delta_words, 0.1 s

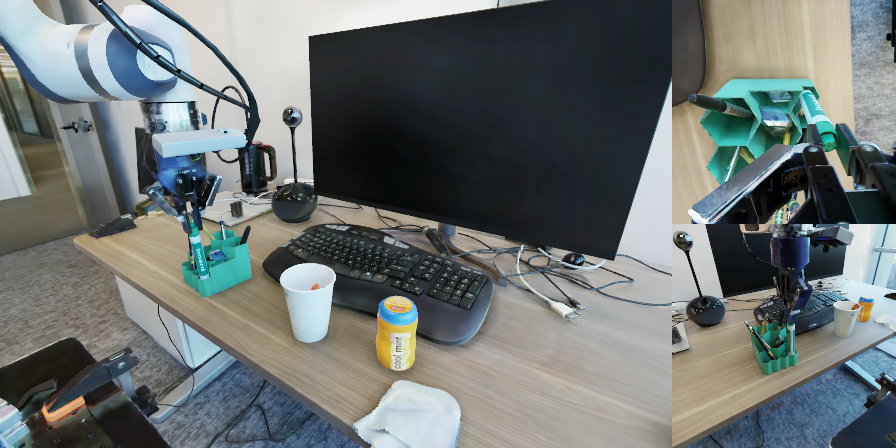R -274 231 583, 0 100 -1, -69 0 -73, 18. Camera 383, -1 37 93, 100 2 0

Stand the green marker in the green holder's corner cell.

R right 1 down 13 away 2 tipaway 0 close 18
